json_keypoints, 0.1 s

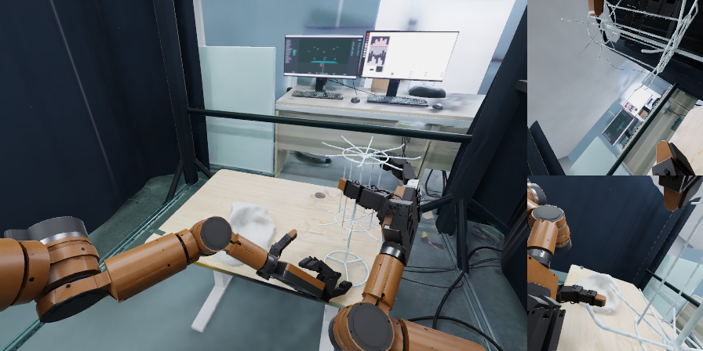R 611 -225 328, 67 74 3, -72 64 27, 131, tips -96 -54 164, -166 -192 133, -142 -215 130, -37 -89 40, -19 -109 35. L 621 -138 110, 88 -40 27, -37 -92 -14, 150, tips -94 46 167, -173 200 128, -162 233 107, -37 91 42, -18 109 36. Base. Camera 89 1 649, 87 0 -50, 0 -100 0
{"right": {"points": [529.9, -313.8, 325.1, 664.7, -273.7, 307.6, 556.8, -176.6, 348.9], "thumb": [-95.6, -53.5, 163.5], "index": [-166.0, -192.0, 133.2], "middle": [-142.0, -214.8, 130.2], "ring": [-37.4, -89.4, 39.8], "little": [-18.5, -108.9, 35.4]}, "left": {"points": [515.2, -90.3, 77.7, 589.0, -215.8, 97.9, 652.2, -59.9, 121.5], "thumb": [-94.0, 46.5, 166.7], "index": [-173.1, 200.3, 127.7], "middle": [-161.6, 232.9, 107.5], "ring": [-37.1, 90.6, 42.0], "little": [-18.0, 109.1, 35.6]}, "base": [0.0, 0.0, 0.000]}

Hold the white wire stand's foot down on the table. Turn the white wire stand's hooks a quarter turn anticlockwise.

{"right": {"points": [530.9, -312.2, 325.0, 661.4, -269.8, 308.0, 564.8, -179.8, 345.6], "thumb": [-95.6, -56.1, 162.1], "index": [-155.3, -182.2, 141.2], "middle": [-131.5, -204.6, 138.3], "ring": [-37.7, -89.4, 39.0], "little": [-18.6, -109.1, 35.7]}, "left": {"points": [515.3, -90.2, 77.6, 588.8, -216.3, 97.7, 652.5, -59.4, 121.5], "thumb": [-93.3, 45.9, 166.9], "index": [-172.4, 199.6, 128.1], "middle": [-161.7, 233.0, 107.3], "ring": [-37.2, 90.7, 42.1], "little": [-18.2, 109.2, 35.5]}}
